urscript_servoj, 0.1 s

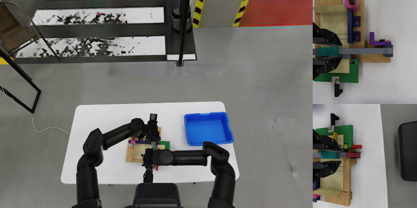R joints -69 -24 92 -112 39 3 87, 330 29 120, 18 0 -98, 5 100 1, 23. L joints -81 20 -94 -73 159 37 73, 449 20 109, 1 0 -100, -6 -100 0, 26. Camera 55 -30 1339, 49 2 -87, 1 -100 -2
servoj([-1.2066, -0.4254, 1.6117, -1.9611, 0.6869, 0.0531, 1.5259]) # right
rq_move(198) # right
servoj([-1.4100, 0.3446, -1.6363, -1.2819, 2.7726, 0.6445, 1.2687]) # left
rq_move(191) # left

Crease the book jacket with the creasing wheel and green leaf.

servoj([-1.2292, -0.4271, 1.6364, -1.9661, 0.6637, 0.0644, 1.5165]) # right
servoj([-1.4102, 0.3456, -1.6362, -1.2837, 2.7726, 0.6442, 1.2689]) # left
rq_move(189) # left
